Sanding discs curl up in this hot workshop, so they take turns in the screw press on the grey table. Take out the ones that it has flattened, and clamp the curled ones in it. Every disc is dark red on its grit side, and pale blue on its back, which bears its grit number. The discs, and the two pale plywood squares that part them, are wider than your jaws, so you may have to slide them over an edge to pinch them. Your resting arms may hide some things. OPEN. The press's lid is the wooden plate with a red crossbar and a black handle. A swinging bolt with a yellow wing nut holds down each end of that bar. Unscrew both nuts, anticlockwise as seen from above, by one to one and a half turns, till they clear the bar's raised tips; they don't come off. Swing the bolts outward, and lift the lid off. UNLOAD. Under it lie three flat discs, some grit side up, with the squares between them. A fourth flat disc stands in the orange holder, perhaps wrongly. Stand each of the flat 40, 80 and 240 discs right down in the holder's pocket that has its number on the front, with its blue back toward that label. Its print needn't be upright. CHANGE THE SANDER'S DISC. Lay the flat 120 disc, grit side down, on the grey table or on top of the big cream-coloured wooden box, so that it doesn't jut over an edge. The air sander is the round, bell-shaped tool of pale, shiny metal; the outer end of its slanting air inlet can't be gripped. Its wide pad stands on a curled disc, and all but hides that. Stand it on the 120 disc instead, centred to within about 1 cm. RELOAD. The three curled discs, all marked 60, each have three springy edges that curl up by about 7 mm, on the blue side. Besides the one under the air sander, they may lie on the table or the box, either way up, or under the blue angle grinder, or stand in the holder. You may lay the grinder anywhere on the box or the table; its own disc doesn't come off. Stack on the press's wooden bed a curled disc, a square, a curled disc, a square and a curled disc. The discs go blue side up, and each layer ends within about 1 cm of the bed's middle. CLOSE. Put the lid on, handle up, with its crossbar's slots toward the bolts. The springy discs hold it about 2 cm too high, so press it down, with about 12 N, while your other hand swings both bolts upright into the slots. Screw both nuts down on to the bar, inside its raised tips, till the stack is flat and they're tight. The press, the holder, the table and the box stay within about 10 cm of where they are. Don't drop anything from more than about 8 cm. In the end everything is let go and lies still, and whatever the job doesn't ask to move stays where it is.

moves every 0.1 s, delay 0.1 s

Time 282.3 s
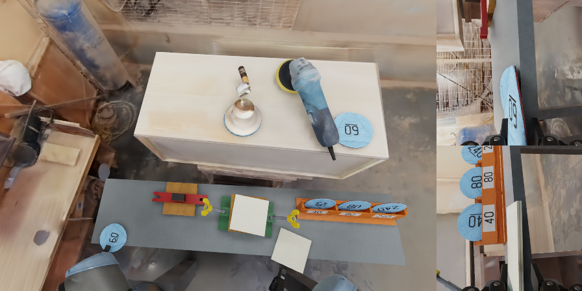C569 R557770213549511587494599491028 L366771235523524594494597477028

hold
L500499499500500500481
L499500499500500500494
L499495499500500500495
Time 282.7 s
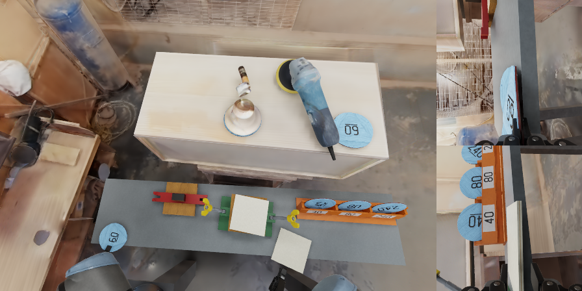C569 R557770213549511587494599491028 L366771235523524594494597477005

L499491499500500500495
L499488499
L500485500
L500484500
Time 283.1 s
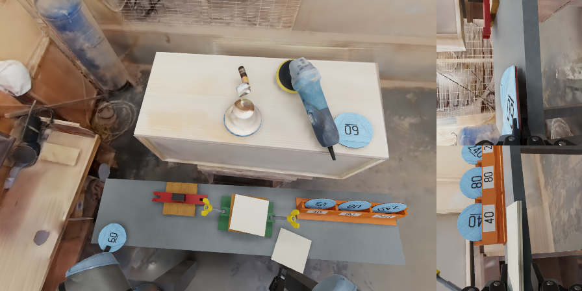C569 R557770213549511587494599491028 L366769235523524594494597477005

L500483500
L500485500
L500487500
L500491500
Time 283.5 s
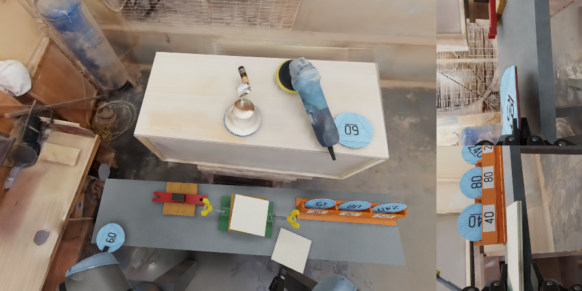C569 R557770213549511587494599491028 L366765235523524594494597477005

L500495500
L500497500
hold
hold
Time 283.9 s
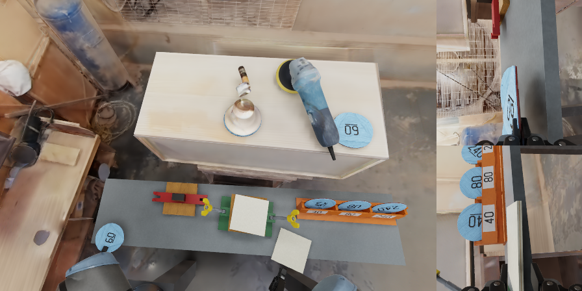C569 R557770213549511587494599491028 L366764235523524594494597477005

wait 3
L502500501499501499495
L504497502497504498495
L509493505494508495495
L515487509490513492495
L521481513485519490495
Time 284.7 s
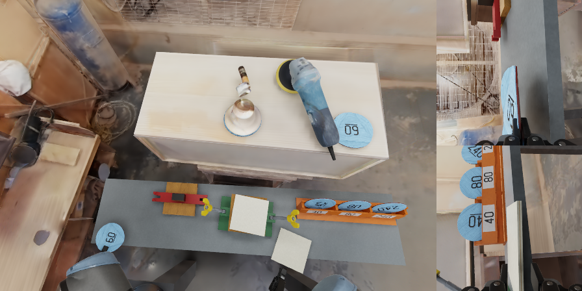C569 R557770213549511587494599491028 L367763235526525593496597475005

L527475516480523487495
L533470518475527486495
L538465519469529486495
L542462519464530488495
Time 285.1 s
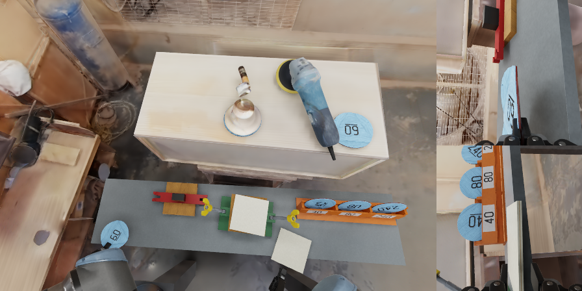C569 R557770213549511587494599491028 L373757239545535582499592461005

L545458518460530491495
L547456517457530495495
L548454515455528500495
L548454513454526505495
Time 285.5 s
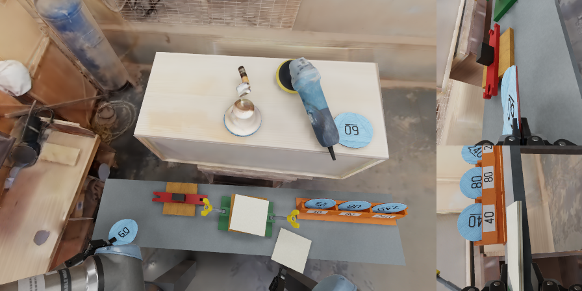C569 R557770213549511587494599491028 L383748243567552554494576435005

L547454510455523510495
L546454508457520515495
L543456506460517519495
L540458504465515522495
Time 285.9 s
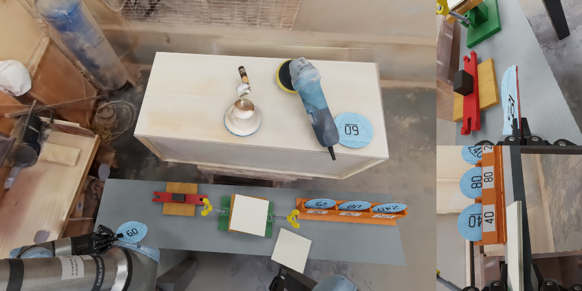C569 R557770213549511587494599491028 L395737246570569516474546415005

L536462502470512523495
L531466501476510523495
L526471500481507521495
L521476500486505518495
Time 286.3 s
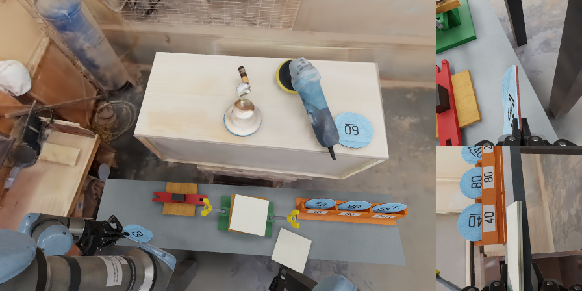C569 R557770213549511587494599491028 L403727247557581489459516410005

L515483500490504513495
L510489500494502509495
L506494500496501505495
L503497500498501503495
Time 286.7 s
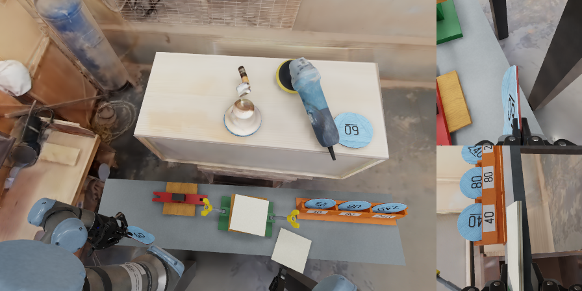C569 R557770213549511587494599491028 L407723247546586479455502411005

L501498500
hold
hold
L501501501
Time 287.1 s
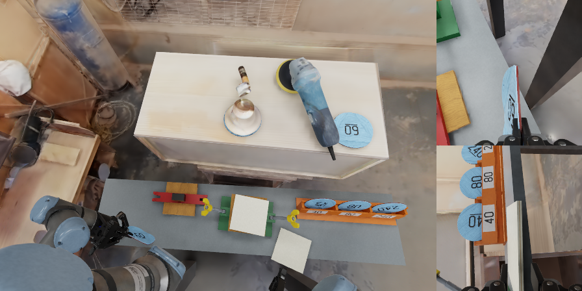C569 R557770213549511587494599491028 L408722247544587477454500411005

L502502502499500503495
L504505506498501508495
L507507510497502514495
L511508514497503520495
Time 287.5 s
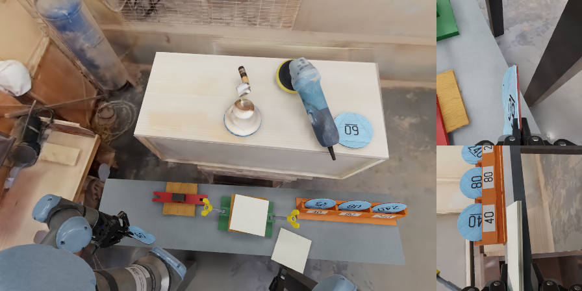C569 R557770213549511587494599491028 L409722247542588476454498411005

L515508519498503525495
L520507525500503530495
L525504530504502534495
L531500534509501537495
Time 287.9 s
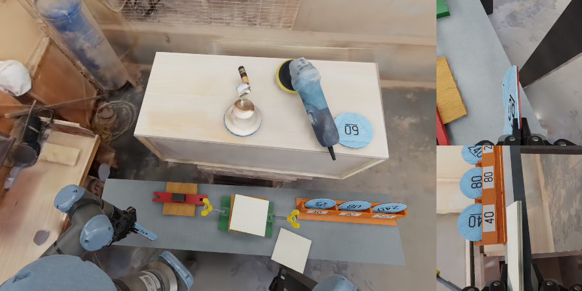C569 R557770213549511587494599491028 L412724251523593473453486413005

L538494537515500537495
L545487539521499536495
L553481539528498533495
L560474537533497529495
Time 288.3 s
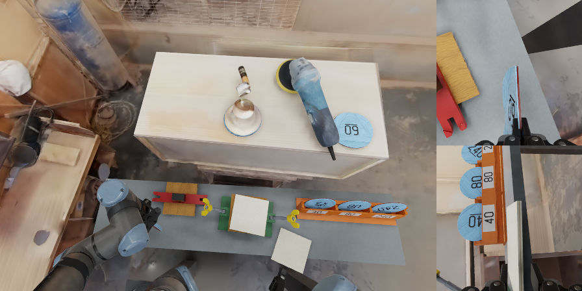C569 R557770213549511587494599491028 L420724260493598482457481412005

L567468532538496523495
L572463526541495517495
L574459518542495510495
L573457510541496504495
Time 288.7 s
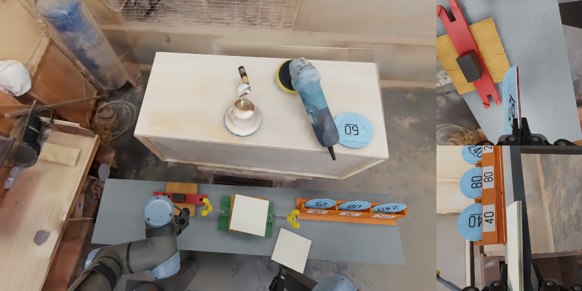C569 R557770213549511587494599491028 L435717268471595510462498407005

L569457503539497499495
L563459498535498495495
L554463494530498493495
L544469492524499492495
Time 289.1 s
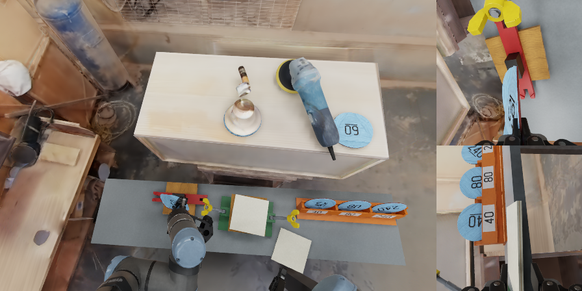C569 R557770213549511587494599491028 L452707270468586539465528411005

L532477493518499493495
L520485495511500495495
L511492497506500497495
L505496499503500498495
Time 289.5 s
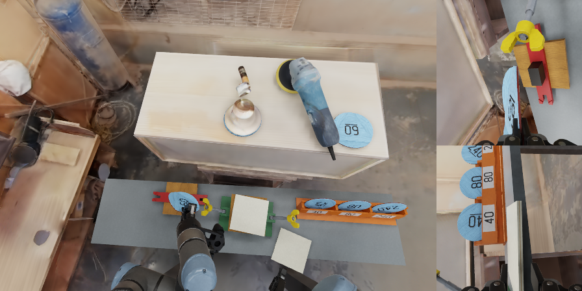C569 R557770213549511587494599491028 L461700269473580553468544416005

L502498500
hold
hold
L503501502
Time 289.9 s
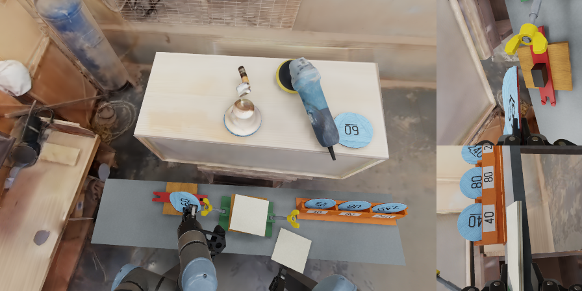C569 R557770213549511587494599491028 L462699268474579555468547417005

L511501506503500499495
L523502511506500497495
L539504517510500494495
L556509520513500490495
L572515519515500487495
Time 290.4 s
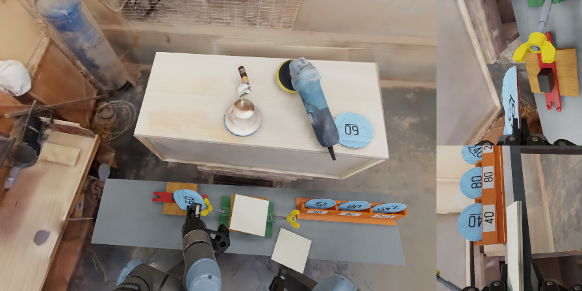C569 R557770213549511587494599491028 L466700271476578558469551419005

L585522514517501483495
L594530505518501480495
L598538493518502477495
L597545479517502475495
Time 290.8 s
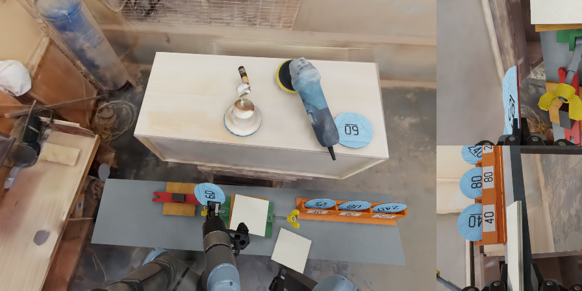C569 R557770213549511587494599491028 L485704275486571569477565428005

L590549467515502474495
L579551459512503475495
L565548455510503477495
L550542458507503480495
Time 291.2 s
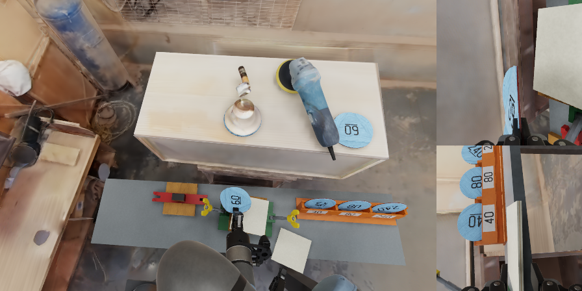C569 R557770213549511587494599491028 L508715269501563578490577437005

L534533466505502485495
L520522477503501490495
L511513486502500494495
L505507493
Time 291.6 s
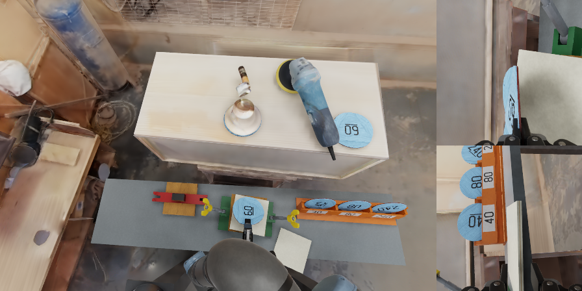C569 R557770213549511587494599491028 L517723260511558581500581441005

L502504496
L501502498
hold
hold
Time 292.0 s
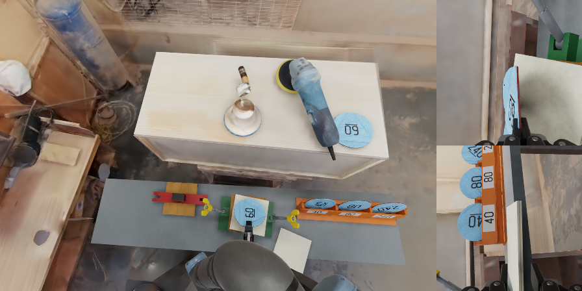C569 R557770213549511587494599491028 L518724259512557581502581442005

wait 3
L500504502500501501495
L500508503500502502495
L500510504500502503495
L500511504500502503495
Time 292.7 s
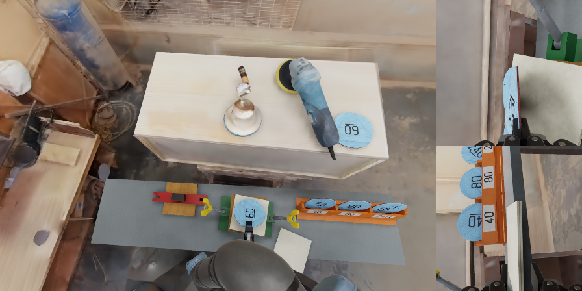C569 R557770213549511587494599491028 L519725259512557581501582442005

L500508503
L500505502
L500503501
hold
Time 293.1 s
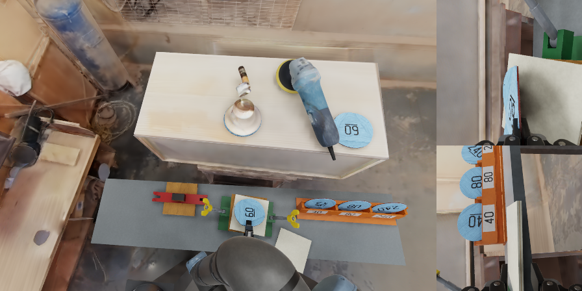C569 R557770213549511587494599491028 L519728260512558581498582442005

L499503500500500500525
L499505498500500499525
L498510496500500499525
L497514493500500500525
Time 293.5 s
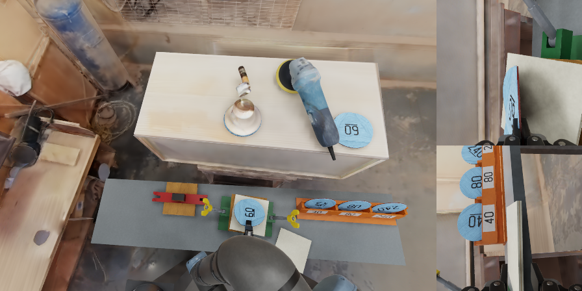C569 R557770213549511587494599491028 L518728260512558581498582442008

L498512494500500500518
L498511491
L498510490
L498507488
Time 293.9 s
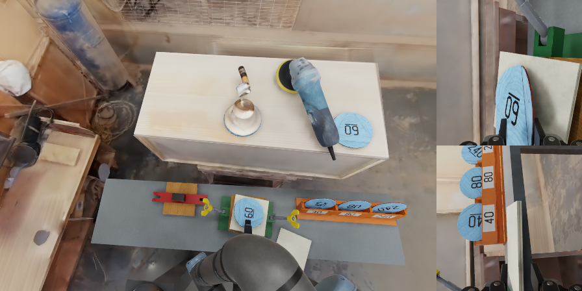C569 R557770213549511587494599491028 L518731258512558581498581442030

L498504486
L498502489
L498501488
L498500488
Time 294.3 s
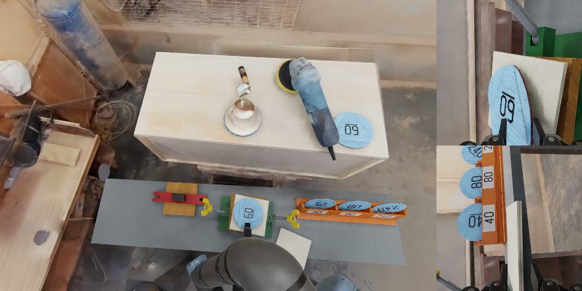C569 R557770213549511587494599491028 L517733255512558581498582442030

L498500488
L497497487
L497494486
L498488488
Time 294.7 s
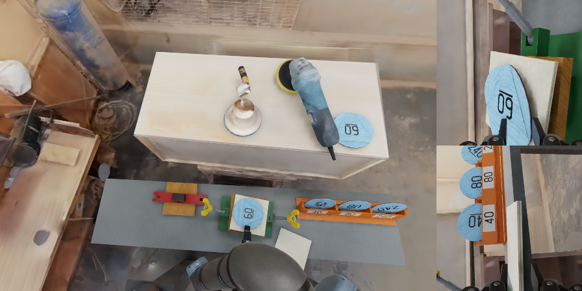C569 R557770213549511587494599491028 L517733253512558581498582442030

L499482491
L499482494
L499485496
L500490498
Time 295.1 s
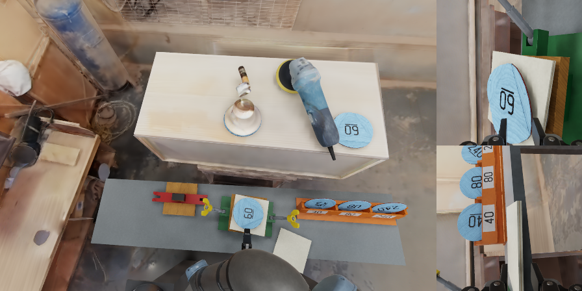C569 R557770213549511587494599491028 L517730250512558581498582442030

L500494499
L500497499
L500498499
hold
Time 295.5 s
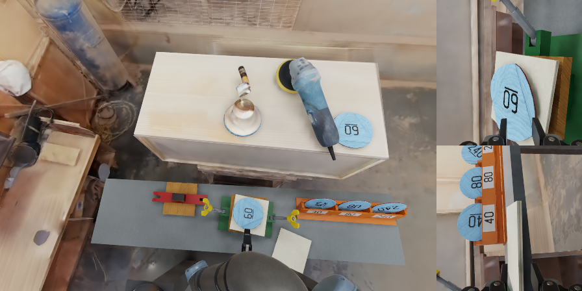C569 R557770213549511587494599491028 L517728250512558581498582442030

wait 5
L499500505
L496498516498499503500
L490495533495498508500
L481491553492497512500
L469487571489496516500
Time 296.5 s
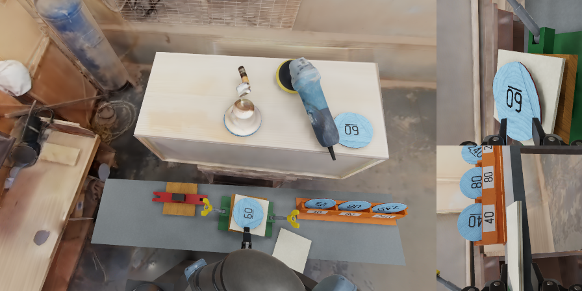C569 R557770213549511587494599491028 L516727253510559580497581441030

L455483584486495518500
L440480590483495518500
L426476589481496517500
L416474583480496514500
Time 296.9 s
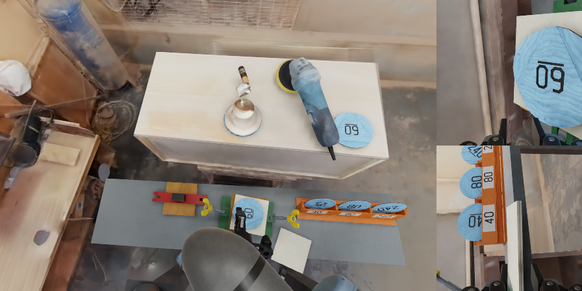C569 R557770213549511587494599491028 L507723272498568573488573432030

L412473572481497511500
L415475558483498508500
L425478544486498506500
L442483530490499504500
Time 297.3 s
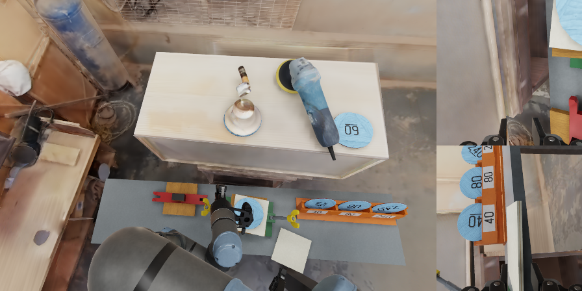C569 R557770213549511587494599491028 L487717290488578562483560421030

L461489518493499502500
L477493510496500501500
L488497505
L494498503
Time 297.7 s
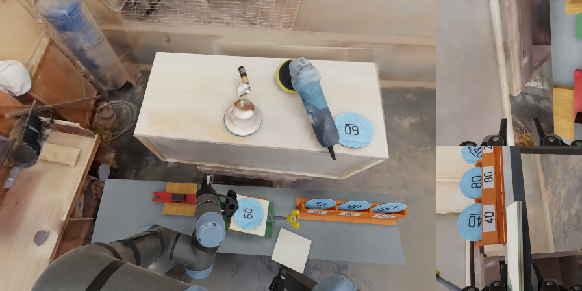C569 R557770213549511587494599491028 L476714296486582556483554417030

L497500501
hold
hold
hold
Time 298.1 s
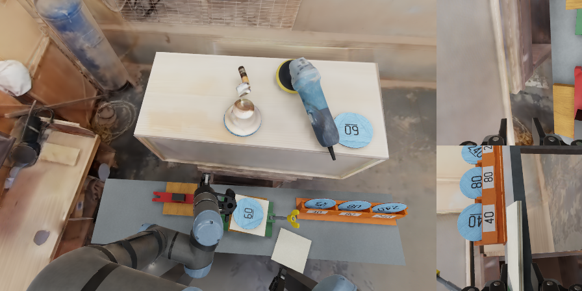C569 R557770213549511587494599491028 L475714296486582555482553417030

L495506501498500500500
L481523502491499501500
L462547502481498501500
L442571498471496500500
L428588490463495496500
